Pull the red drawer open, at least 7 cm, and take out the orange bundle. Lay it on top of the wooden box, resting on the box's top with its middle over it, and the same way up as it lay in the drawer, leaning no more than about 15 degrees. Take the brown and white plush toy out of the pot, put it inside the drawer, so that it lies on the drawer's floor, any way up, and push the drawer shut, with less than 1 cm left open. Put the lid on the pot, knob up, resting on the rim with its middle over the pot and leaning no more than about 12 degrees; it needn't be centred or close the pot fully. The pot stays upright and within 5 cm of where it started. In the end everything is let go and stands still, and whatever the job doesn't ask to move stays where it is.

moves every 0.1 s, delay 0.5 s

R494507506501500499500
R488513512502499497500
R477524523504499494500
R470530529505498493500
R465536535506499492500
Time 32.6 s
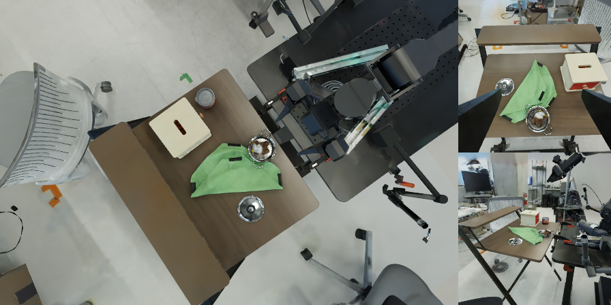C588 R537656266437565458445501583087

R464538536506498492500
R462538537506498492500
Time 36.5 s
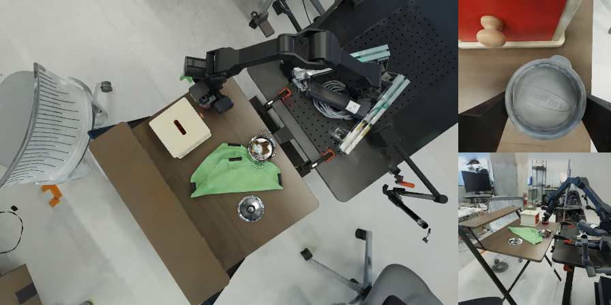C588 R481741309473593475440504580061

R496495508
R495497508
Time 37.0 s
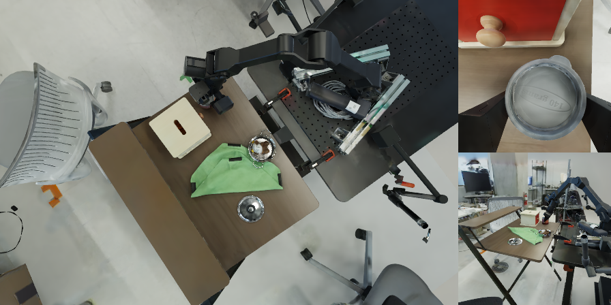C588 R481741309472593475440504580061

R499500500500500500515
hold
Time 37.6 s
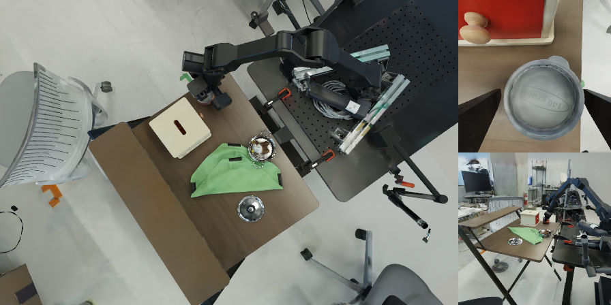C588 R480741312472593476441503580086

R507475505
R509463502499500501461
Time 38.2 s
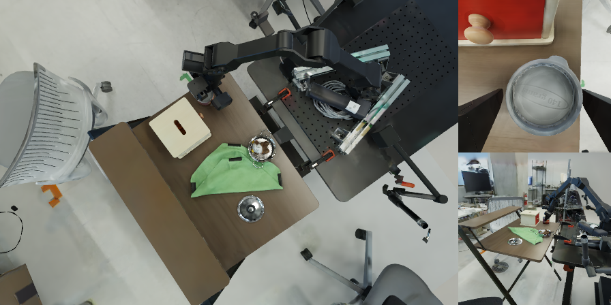C588 R481738313473593476441504580083

R502495472493500509500
R500497488497500504500
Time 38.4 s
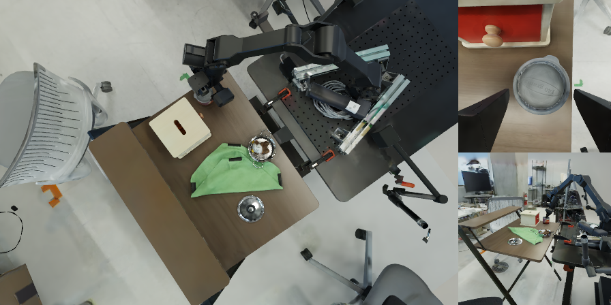C588 R482730313472593475441504580059

R501499495
hold
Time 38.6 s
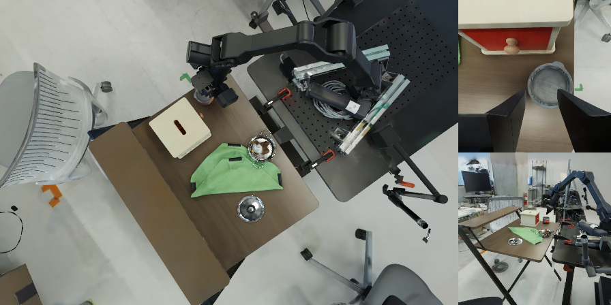C588 R484725306463588469440503580048

hold
hold
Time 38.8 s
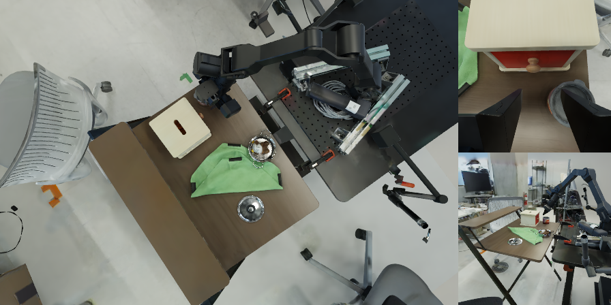C588 R485724301458584466440503580042

hold
R495507497
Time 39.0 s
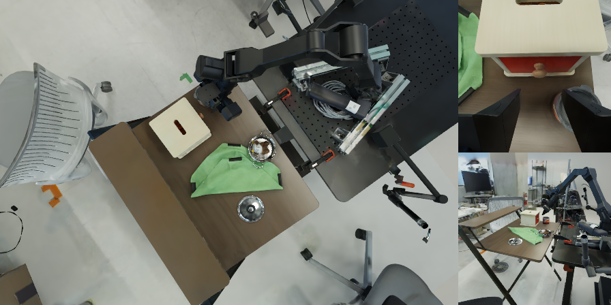C588 R485724298457583464440503580043

R490516493
R487522490500500501500
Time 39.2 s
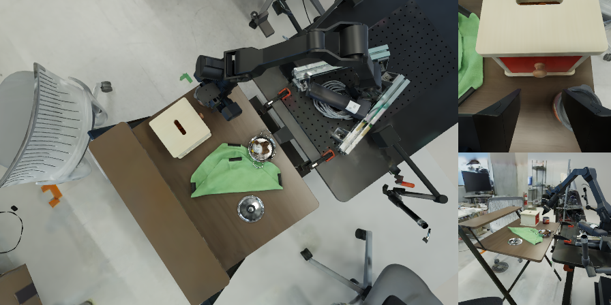C588 R485723298457583464440503580043

R486523489
R488519492
R491515494
R493512495
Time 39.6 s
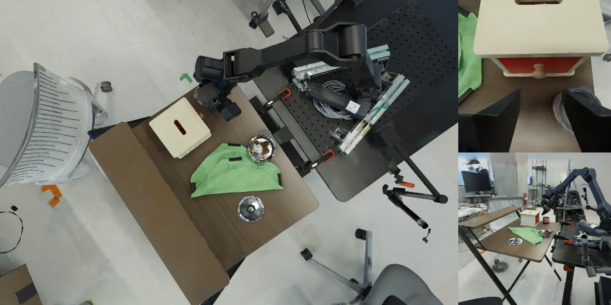C588 R484725298457583464440503580043

R493511495
R496506497499500500472
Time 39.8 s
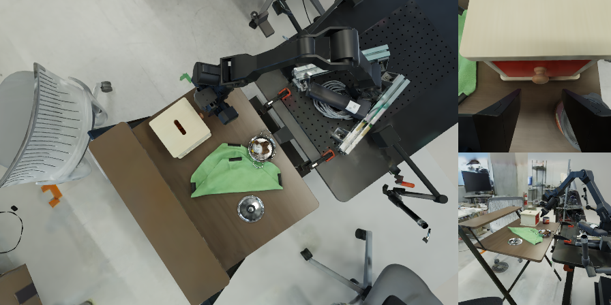C588 R481730296456582464440503580043

R498502498499500500472
R500501500500500500485
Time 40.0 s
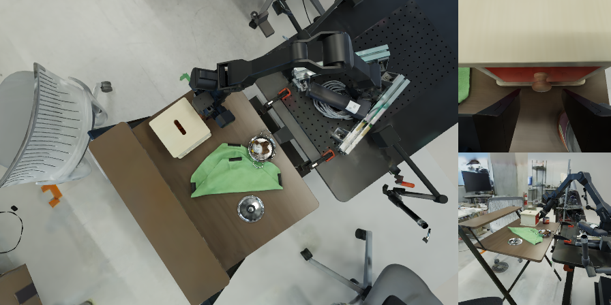C588 R479733294456582464440503580043

hold
hold
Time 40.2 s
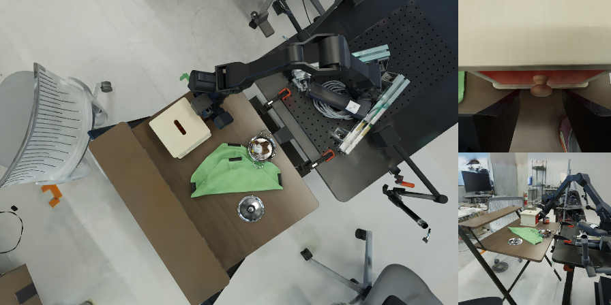C588 R478736293456582464440503580043

R500501500500500500495
R503501495500505500505
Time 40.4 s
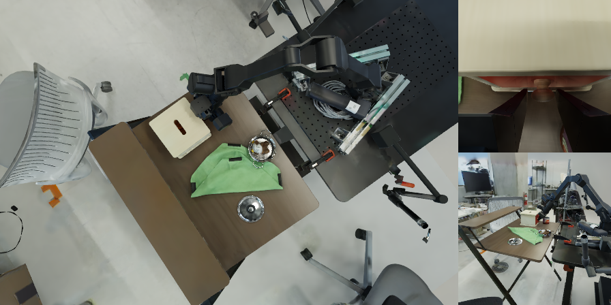C588 R477737292456582464440503580025

R506500490500510500500
R508500487500513500500
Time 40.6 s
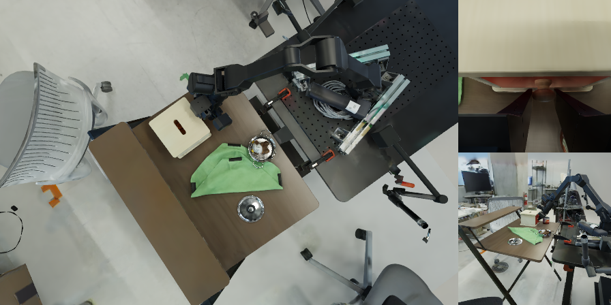C588 R477737292456582464440503580020

R509500487500513500500
R514501495500509500500
R518501502500505500500
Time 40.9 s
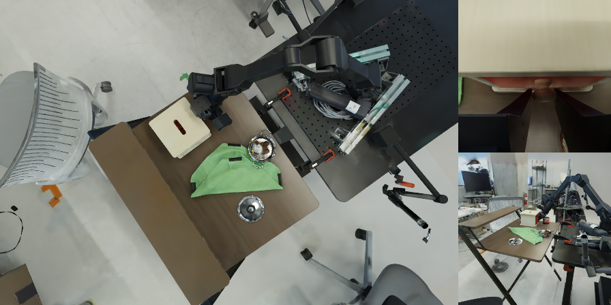C588 R477737292456582464440503580020

R525501510
R529501512
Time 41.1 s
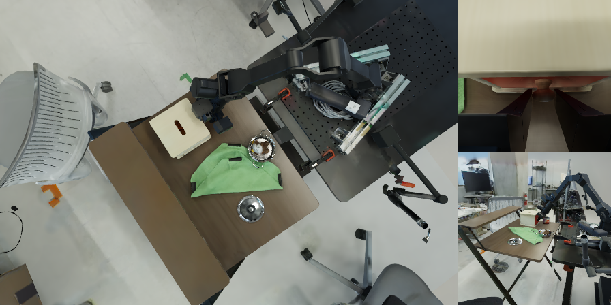C588 R479737290452582469449502586020

R530501514
R530500514
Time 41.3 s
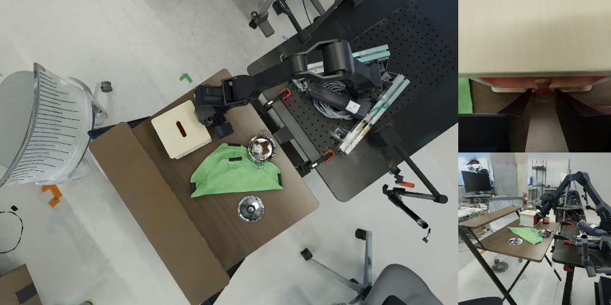C588 R481737288450582472454502589020

R529500514
R528500513
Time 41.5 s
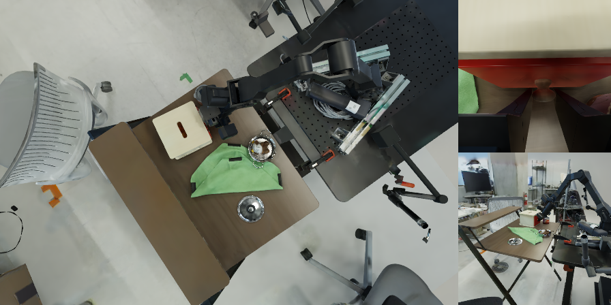C588 R485737289450582474457502590020

R522500510
R516500507
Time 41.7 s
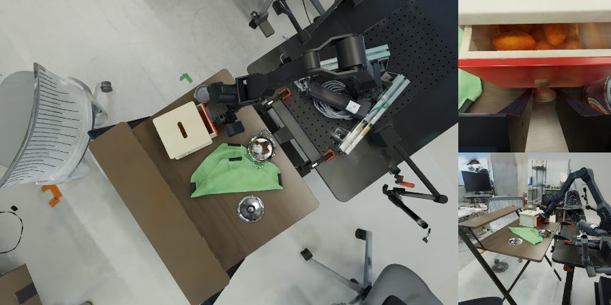C588 R491737291449582474457502590020

R507499503500500500524
R502498501500500500524
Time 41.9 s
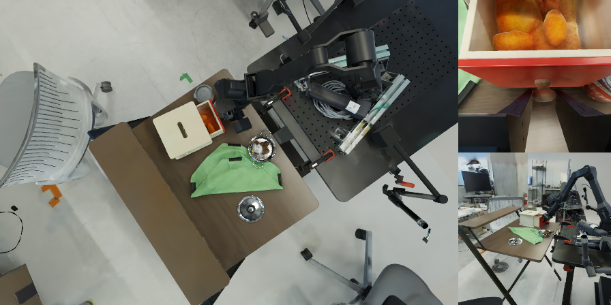C588 R497737294450582474457502590020

R499498500500500501516
hold
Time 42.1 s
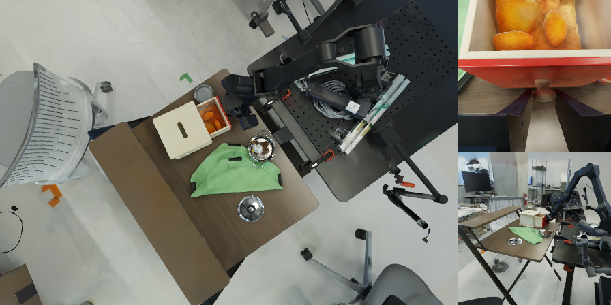C588 R502737297450582474457502590020

hold
hold
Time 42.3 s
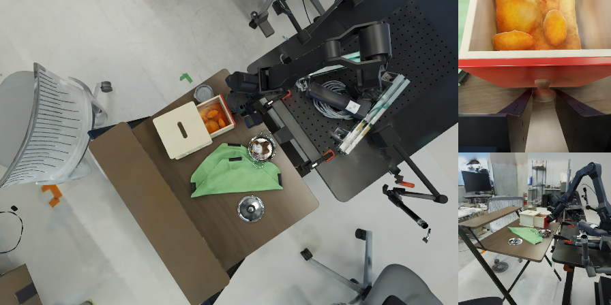C588 R505737298450582474457502590024

hold
R502489501500500499500
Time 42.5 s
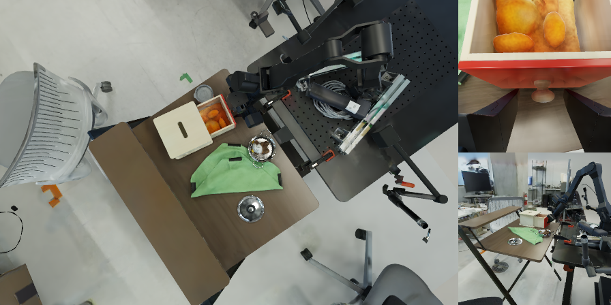C588 R505737298449582474458502590046

R503477501501500498500
R504465502501500497500
